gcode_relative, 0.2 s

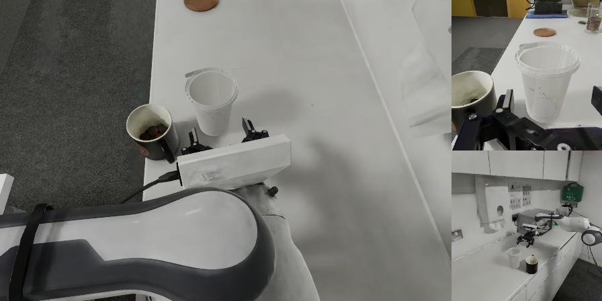R 750 232 128, -17 94 -28, 99 17 -1, 88. Camera 745 -30 546, 3 45 -89, 100 -7 0

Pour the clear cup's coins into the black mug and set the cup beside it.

G91 G1 X0.4 Y0.6 Z-0.5
